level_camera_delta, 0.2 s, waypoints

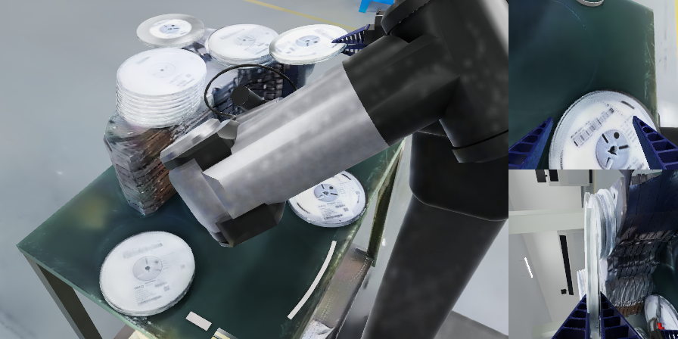R 174 472 874, -90 19 38, 18 98 -8, 11. L 123 672 717, 46 71 53, 88 -31 -35, 91. Camera 733, -1 70 72, 100 1 0

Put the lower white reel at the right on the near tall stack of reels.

R447487531500500501489 L499500500500500500499
